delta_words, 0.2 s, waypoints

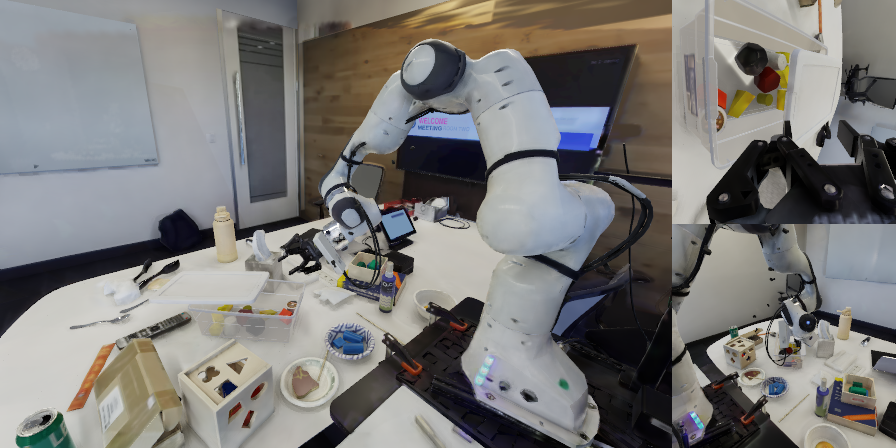R -145 449 835, -82 58 -5, -58 -82 -3, 54. Camera 658, 1 34 94, 100 -3 0

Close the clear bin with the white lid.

R left 20 down 17 near 3 tipnear 1 cw 5 close 1
